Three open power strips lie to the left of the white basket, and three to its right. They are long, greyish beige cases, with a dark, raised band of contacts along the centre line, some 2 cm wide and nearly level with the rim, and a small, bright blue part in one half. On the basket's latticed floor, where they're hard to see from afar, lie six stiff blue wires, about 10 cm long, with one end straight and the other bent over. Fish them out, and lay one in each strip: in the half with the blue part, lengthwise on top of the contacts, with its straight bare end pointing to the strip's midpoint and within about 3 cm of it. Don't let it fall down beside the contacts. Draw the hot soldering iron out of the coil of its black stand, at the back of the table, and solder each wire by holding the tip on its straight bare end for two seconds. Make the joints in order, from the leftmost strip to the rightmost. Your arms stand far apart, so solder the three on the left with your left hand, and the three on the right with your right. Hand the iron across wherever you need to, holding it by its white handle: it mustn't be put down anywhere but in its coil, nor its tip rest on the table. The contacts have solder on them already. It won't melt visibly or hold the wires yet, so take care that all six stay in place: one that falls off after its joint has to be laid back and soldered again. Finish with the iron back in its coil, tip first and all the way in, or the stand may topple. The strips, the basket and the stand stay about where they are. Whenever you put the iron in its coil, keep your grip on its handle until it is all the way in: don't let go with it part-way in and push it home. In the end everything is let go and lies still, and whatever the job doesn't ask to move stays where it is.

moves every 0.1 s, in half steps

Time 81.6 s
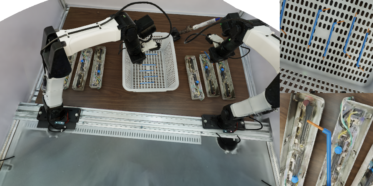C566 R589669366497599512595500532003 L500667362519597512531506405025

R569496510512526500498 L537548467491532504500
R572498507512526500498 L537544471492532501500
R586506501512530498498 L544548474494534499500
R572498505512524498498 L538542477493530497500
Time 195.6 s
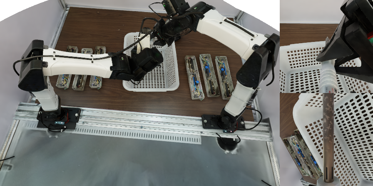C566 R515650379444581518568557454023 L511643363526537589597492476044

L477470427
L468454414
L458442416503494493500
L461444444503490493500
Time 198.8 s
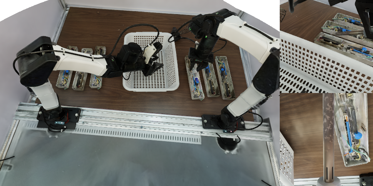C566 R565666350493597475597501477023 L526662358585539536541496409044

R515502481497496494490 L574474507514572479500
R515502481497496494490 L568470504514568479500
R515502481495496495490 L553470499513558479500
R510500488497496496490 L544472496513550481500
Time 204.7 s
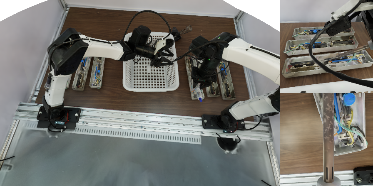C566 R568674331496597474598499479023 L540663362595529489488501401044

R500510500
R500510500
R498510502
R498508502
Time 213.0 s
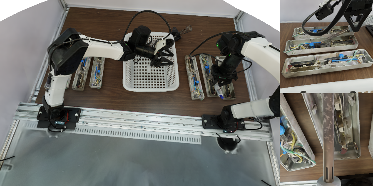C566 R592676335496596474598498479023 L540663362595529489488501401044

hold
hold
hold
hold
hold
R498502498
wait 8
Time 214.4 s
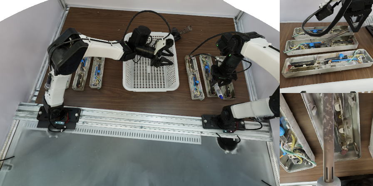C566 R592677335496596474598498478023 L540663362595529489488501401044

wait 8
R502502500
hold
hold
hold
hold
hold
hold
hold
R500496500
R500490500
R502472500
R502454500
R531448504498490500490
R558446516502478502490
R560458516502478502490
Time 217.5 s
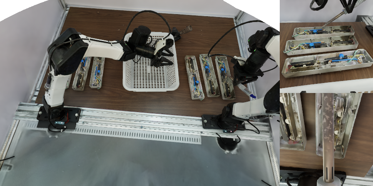C566 R616671334501596473600501507023 L540663362595529489488501401044

R540500487501474496490
R535504492501478496490
R532504496503484493490
R530504499505486493490
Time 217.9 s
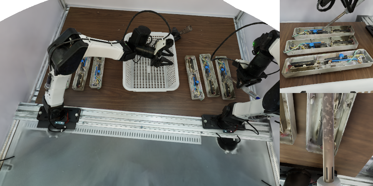C566 R619672331502596472599502514023 L540663362595529489488501401044

R526502499505490493490
R521504502505492493490
R517506505505494493490
R513506506503496493490
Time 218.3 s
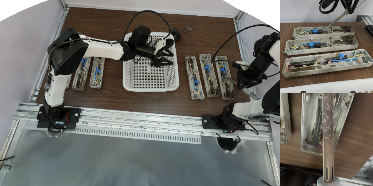C566 R620674330503596473598502518023 L540663362595529489488501401044

R514500508503498493490
R514496508505498493490
R513494506503498493490
R513494506503498493490
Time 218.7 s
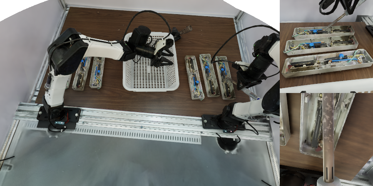C566 R620675331504596473598501519023 L540663362595529489488501401044

R511494504503500495490
R511494504
R507494505
R505494505
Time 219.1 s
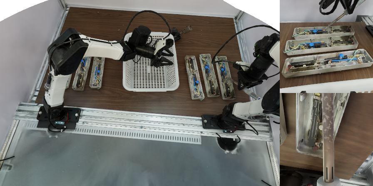C566 R622675330505596473598500519023 L540663362595529489488501401044

R503494506
R501496506
R501496506
R501496506
R501496506
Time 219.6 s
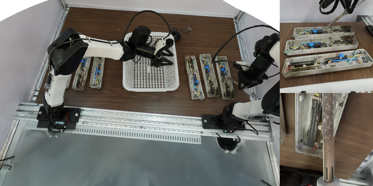C566 R622675331506596474598499519023 L540663362595529489488501401044

R501496504
hold
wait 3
R502502502
R506504501
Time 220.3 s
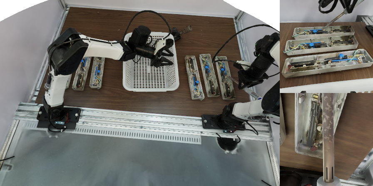C566 R622674331506596474598499519023 L540663362595529489488501401044

R509508502
R511512504
R509514502
R506516501
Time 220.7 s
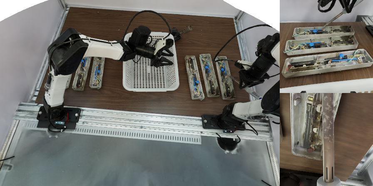C566 R623674332506597476598498518023 L540663362595529489488501401044

R502516498
R501516496
R499516494494500501490
R499516492492500501490
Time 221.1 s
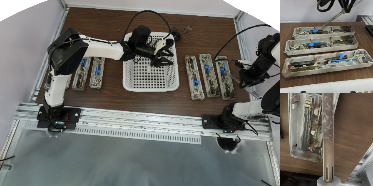C566 R624674333507597478598497519023 L540663362595529489488501401044

R498516490492500501490
R498514490492500501490
R498514490492500501490
R496512491494500501490
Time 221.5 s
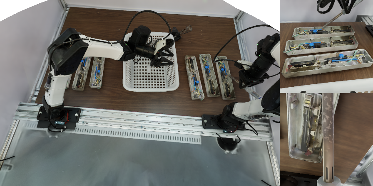C566 R624676332506597476598498519023 L540663362595529489488501401044

R497508492
R499504496
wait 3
R498500498 L488486502496494503500
L478472502493486507500
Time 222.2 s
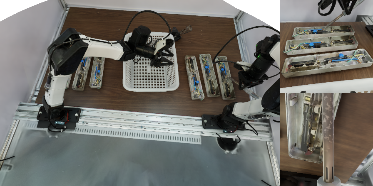C566 R624677332506596474598499519023 L540663362595530489489500401044

L456452504488472514500
L440432507485462517500
L451442511486466515500
L439464511485464517500
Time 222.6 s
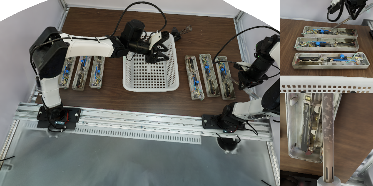C566 R624677331506596474598499519023 L532651362594533501502497400044

R498500500 L429498511482462522500
L428526507478464524500
L420518507480462524500
L416506507483462519500
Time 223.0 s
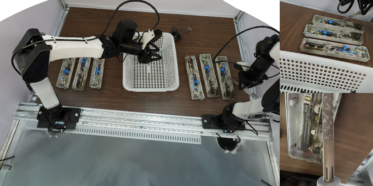C566 R624677332506596474598499519023 L522651361590542511517490402044

L418508507485464519500
L414508506483462519500
L410508510484460521500
L415516512484462521500
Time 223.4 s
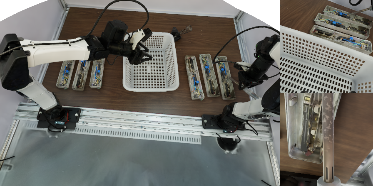C566 R624677332506596474598499518023 L512650359585548520530486406044

L407518513482460522500
L401518514482458524500
L407524515482460524500
L403522512482460524500
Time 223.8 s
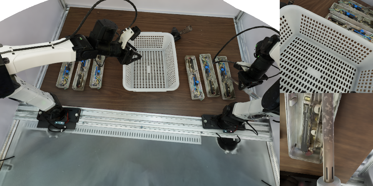C566 R624677332506596474598498518023 L498648359576557530547483413044

L400522510482458524500
L404526509482460524500
L400524508480460524500
L396524509480458526500
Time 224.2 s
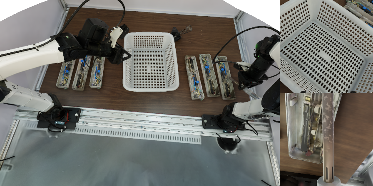C566 R624677332506596474598498518023 L485647359567565537561481423044

L404526507480460524500
L399524504480460526500
L395520503480460526500
L401518506482462524500
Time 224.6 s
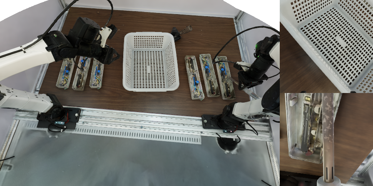C566 R624677332506597475598498518023 L472649358554573541574482435044

L399512504484460523500
L399506504484460523500
L407502505486462523500
L401496506486460523500
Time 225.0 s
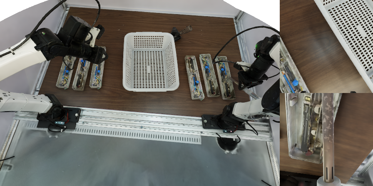C566 R624677332506597475598498518023 L459650358540581543585484449044

L399496504486460523500
L403498502486462521500
L400498500486462523500
L398498498484462523500
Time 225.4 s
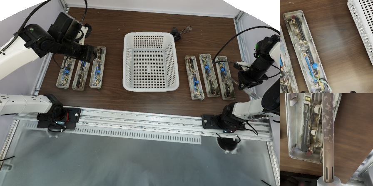C566 R624677332506597475598498518023 L448649358529586543592488463044

L404496499486464523500
L400496498484462523500
L397496494484462525500
L414496495488468523500
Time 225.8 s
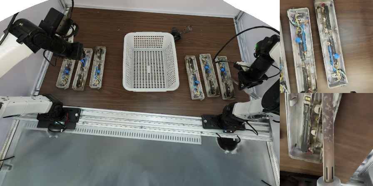C566 R624677332506596475598498518023 L434649357513591540598494482044

R500496500 L424496496487474521500
R502490500 L434496494489478518500
R500470500 L449494499493482516500
R500448502 L464496501494488513500
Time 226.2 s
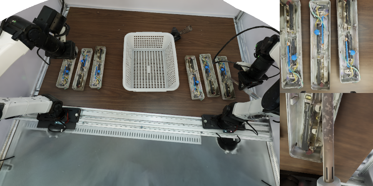C566 R624676331506596474598499518023 L426649356505593537600498491044

R491438530504488499490 L478496502496494511500
R482438556510478498490 L484496503498494509500
R475450564512472498490 L485494507499494508500
R473462572510470498490 L487496506499496508500
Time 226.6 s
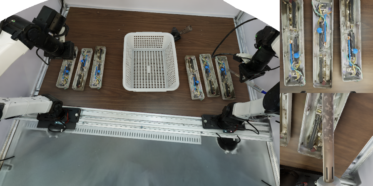C566 R620667338511598481596495529023 L425648356503593536600500492044

R471470576510470500490 L489496506499496506500
R472472580510470500490 L491500504499496506500
R469474585512468500490 L494502503
R468474589514466499490
